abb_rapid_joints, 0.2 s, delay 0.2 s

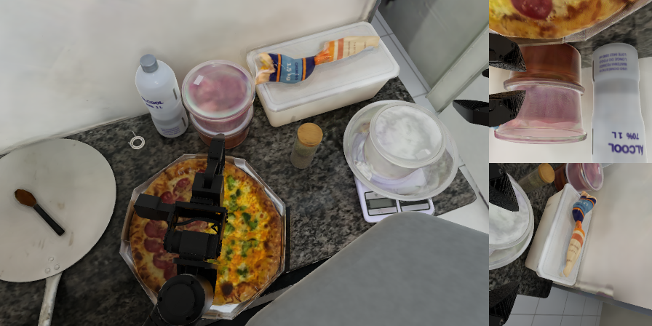R joints 3 -34 -45 -141 22 81 96, 377 -438 252, 75 31 -58, 38 -92 0, 92. L joints -7 27 -45 -115 108 -24 21, 505 -7 82, 86 -44 -25, 22 -11 97, 25. Camera 151 62 754, 39 -14 -91, -33 -94 0
T_ROB_R: MoveAbsJ [3.0,-33.8,-44.9,-141.5,22.4,81.5,96.2], vmax, fine, tool0;
T_ROB_R: g_MoveTo 92.4;
T_ROB_L: MoveAbsJ [-7.2,26.8,-45.2,-114.8,108.5,-23.6,20.7], vmax, fine, tool0;
T_ROB_L: g_MoveTo 24.7;

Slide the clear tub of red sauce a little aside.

T_ROB_L: MoveAbsJ [-8.3,25.9,-45.3,-113.3,108.9,-23.1,20.4], vmax, fine, tool0;
T_ROB_L: g_MoveTo 23.7;
